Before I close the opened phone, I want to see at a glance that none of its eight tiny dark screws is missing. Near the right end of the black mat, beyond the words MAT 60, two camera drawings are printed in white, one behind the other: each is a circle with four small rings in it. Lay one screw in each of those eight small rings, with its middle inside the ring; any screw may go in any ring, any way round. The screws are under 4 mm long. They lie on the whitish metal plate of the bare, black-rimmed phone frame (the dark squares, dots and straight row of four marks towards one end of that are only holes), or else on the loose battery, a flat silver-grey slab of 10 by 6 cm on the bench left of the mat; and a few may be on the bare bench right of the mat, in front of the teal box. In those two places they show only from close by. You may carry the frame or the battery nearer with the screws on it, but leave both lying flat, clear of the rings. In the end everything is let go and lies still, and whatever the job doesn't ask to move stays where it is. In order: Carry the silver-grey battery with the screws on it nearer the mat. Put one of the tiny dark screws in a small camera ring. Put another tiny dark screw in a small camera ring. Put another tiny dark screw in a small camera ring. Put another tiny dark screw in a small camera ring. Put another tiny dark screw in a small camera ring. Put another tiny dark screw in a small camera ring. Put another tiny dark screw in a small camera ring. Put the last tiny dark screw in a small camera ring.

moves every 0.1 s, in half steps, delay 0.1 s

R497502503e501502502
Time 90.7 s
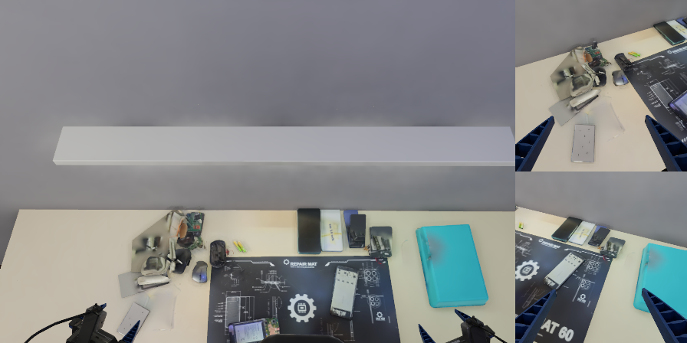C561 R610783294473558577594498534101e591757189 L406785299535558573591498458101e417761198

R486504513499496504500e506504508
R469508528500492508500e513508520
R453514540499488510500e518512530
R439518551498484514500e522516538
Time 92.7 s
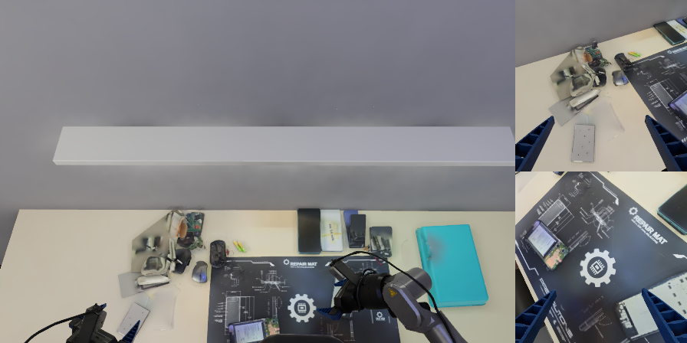C561 R547819314446584509559529575101e613752250 L406785299535558573591498458101e417761198

R573550494490496464500e513448550
R588542499492500462500e511448541
R596532501494502463500e509452534
R597522504496504465500e508454529
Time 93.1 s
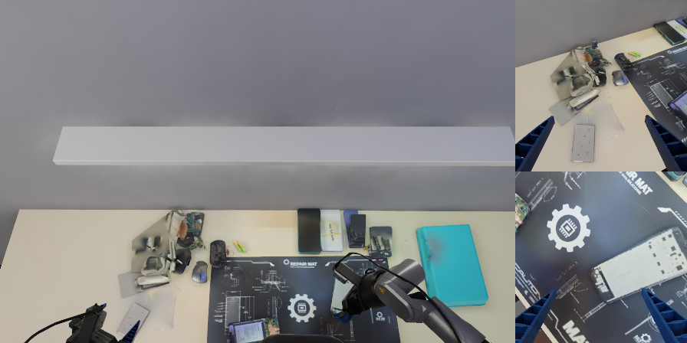C561 R562829312470595501564519574101e615742259 L406785299535558573591498458101e417761198

R596514505497504468500e508456523
R591508508498504472500e505462518
R579502507499506477500e504468514
R565500505501506482500e504474507
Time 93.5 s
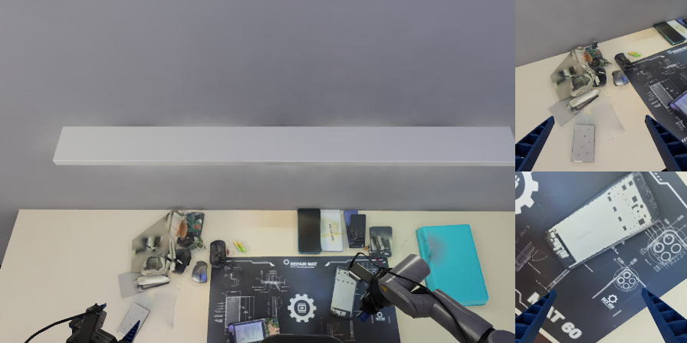C561 R581832312491600499570507572101e617734264 L406785299535558573591498458101e417761198

R549498504502502486500e505480506
R530498503500502492500e501488504
R512498503e499496504
R503498503
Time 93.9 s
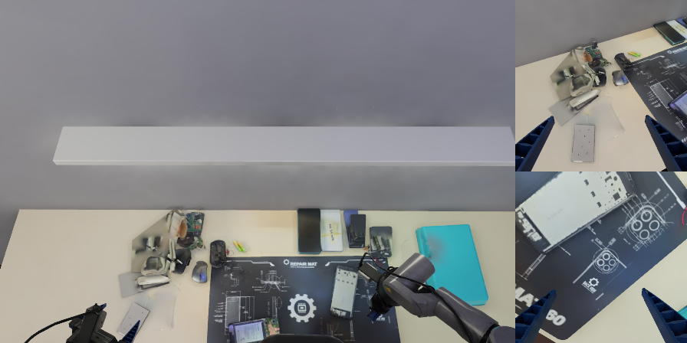C561 R589832313499600500571501570101e618730264 L406785299535558573591498458101e417761198

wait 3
L498512501498500501500
L496524501495500503500
L491546503490500505500e478476491
L484564504488500507500e471472493
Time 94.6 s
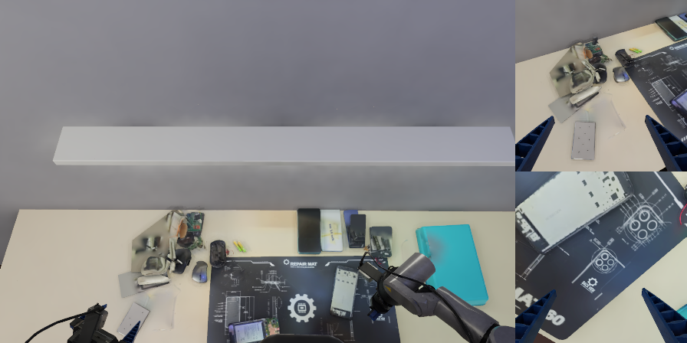C561 R589832313499600500572501570101e618730265 L405789299534560572591498458101e417761198

L482590499481502509500
L480598503479502508500
L481602507481502509500
L479606508480502511500e475504534
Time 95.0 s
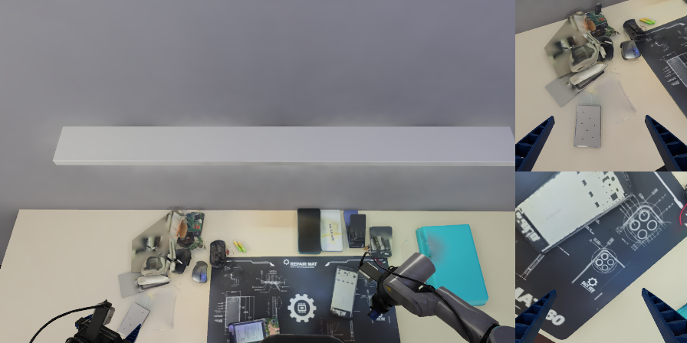C561 R589832313499600500572501570101e618730265 L401807300530571563591499458101e412759200

L481604507478502510500e474504538
L482600505478502510500
L483586508483500508500
L485576508485500508500
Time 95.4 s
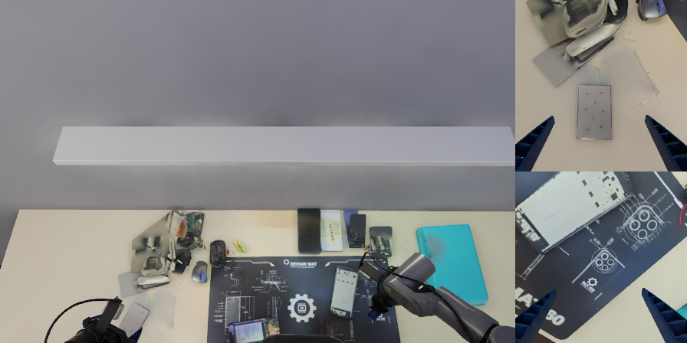C561 R589832313499600500572501570101e618730265 L397828301525582551591499458101e408761208

L490552505490502505500
L494534505493502502500
L495516503
L499504502
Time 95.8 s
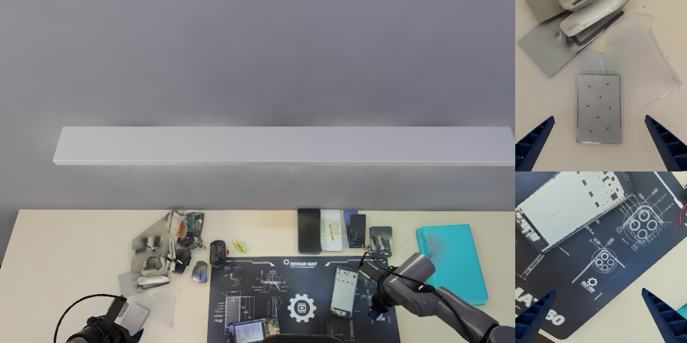C561 R589832313499600500572501570101e618730265 L395838301522586545590499457101e407763214

hold
hold
L502514509499500502484
L504528514500500500484
L510536515501502498491
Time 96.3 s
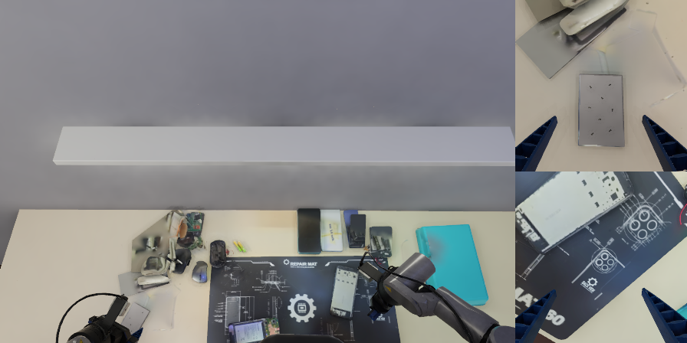C561 R589832313499600500572501570101e618730265 L394840302521587545590500457091e407763215

L510536515
L507528510
L505520504
L502514499
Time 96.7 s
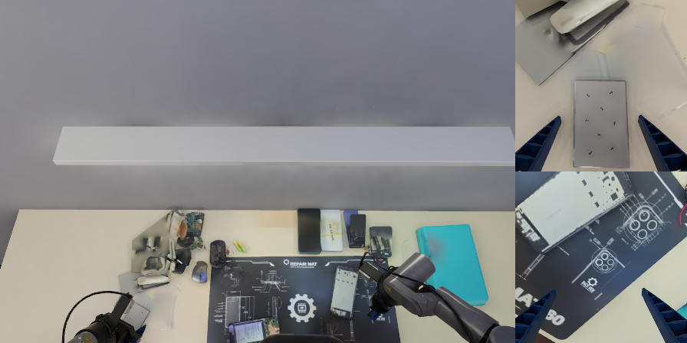C561 R589832313499600500572501570101e618730265 L396846305522586545590500456086e408766219

L502510499
L502506501
hold
hold
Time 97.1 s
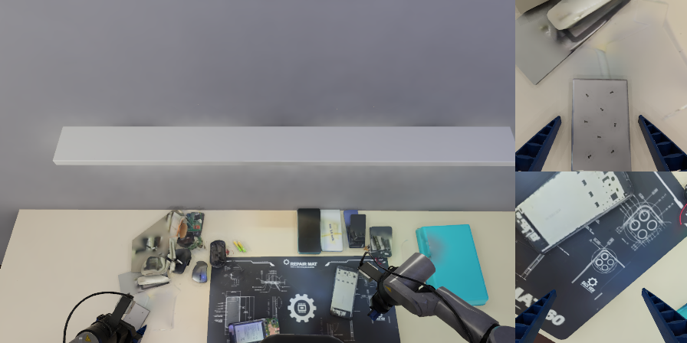C561 R589832313499600500572501570101e618730265 L396848305522586545590500456086e409766219

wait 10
L501500498
L501498498
L501498498500500500493
L501498498500500500493
L500500500500500500486
L500500500500500500486
